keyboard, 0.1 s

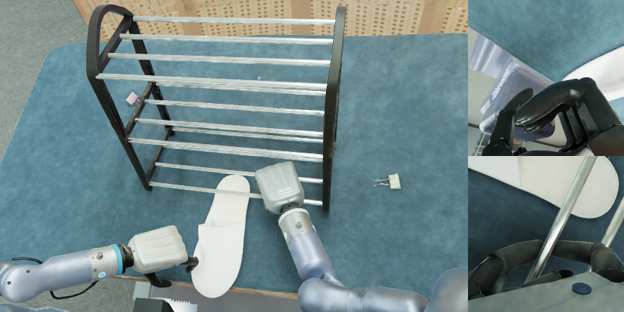R -72 851 384, -31 94 11, -25 -20 95, 0, tips 10 108 101, 0 115 134, -12 84 85, -29 82 72, -45 83 62. L -267 862 224, 17 91 -37, 83 7 55, 37, tips -5 90 121, 9 122 145, 21 81 96, 34 87 76, 51 86 67. Camera 893, -14 85 50, 99 17 0

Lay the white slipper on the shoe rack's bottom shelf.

L> a2 r9 w9 i1 e1 l3 z11
